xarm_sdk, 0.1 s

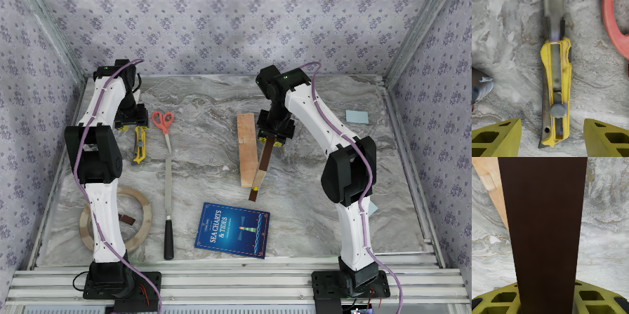R 376 -98 148, -2 12 -99, -27 -96 -11, 22. L 472 327 80, 4 6 -100, 12 -99 -6, 43. Camera -144 3 971, 49 0 -87, 0 -100 0
right.set_servo_cartesian([375.5, -97.8, 147.6, -173.7, 2.7, -15.3])
right.set_gripper_position(201)
left.set_servo_cartesian([471.6, 326.5, 80.1, -176.7, -2.9, 6.8])
left.set_gripper_position(390)

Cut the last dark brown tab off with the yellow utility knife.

right.set_servo_cartesian([377.5, -100.9, 145.6, -174.9, 3.2, -25.3])
right.set_gripper_position(0)
left.set_servo_cartesian([469.0, 323.3, 70.6, -179.8, -0.6, 7.0])
left.set_gripper_position(394)
